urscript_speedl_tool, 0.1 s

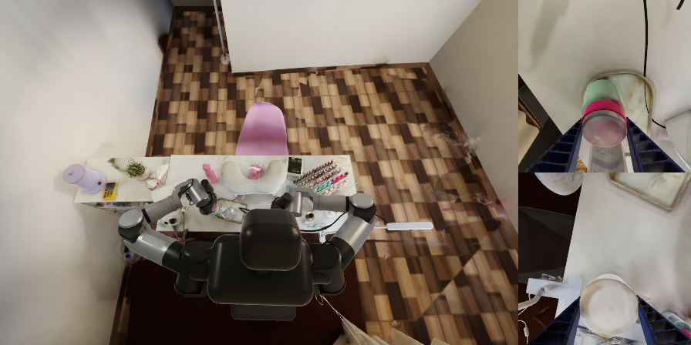R 59 1155 210, -38 92 -8, -21 0 98, 60. L -272 1146 259, 1 100 0, 35 0 94, 49. Camera 1234, -1 92 38, 100 1 0

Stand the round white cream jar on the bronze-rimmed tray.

speedl(in_tool([0.007, 0.001, -0.020, 0.00, 0.00, 0.00]), a=5) # right
rq_move(140) # right
speedl(in_tool([0.001, -0.005, 0.002, 0.00, 0.00, 0.00]), a=5) # left
rq_move(164) # left
